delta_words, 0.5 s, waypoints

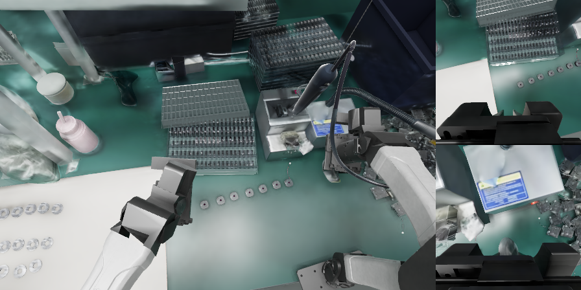R 340 704 238, 6 95 30, 99 -1 -14, 41. L -98 642 105, 2 92 40, 100 1 -7, 21. Camera 788, 0 91 41, 100 0 0

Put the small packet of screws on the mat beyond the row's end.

R left 19 down 37 away 8 tipaway 5 ccw 13 close 6 L right 0 close 1
